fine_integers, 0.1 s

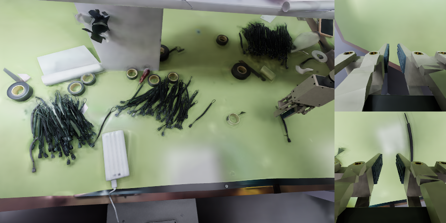R 533 -478 69, -7 0 -100, -28 -96 2, 23. L 505 500 132, -23 52 -82, 3 -84 -54, 14. Base. Head -8 65. Camera 344 -5 566, 40 -11 -91, -8 -99 8
53327,-47809,6881,30937,-4402,-1146,2310,50511,50047,13222,-25610,-1259,2857,1391,0,0,0,-1384,11316

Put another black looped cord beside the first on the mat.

54184,-44068,6754,30361,-6341,-1546,2354,50514,50044,13222,-25611,-1276,2844,1269,-8,-1,3,-1371,11301
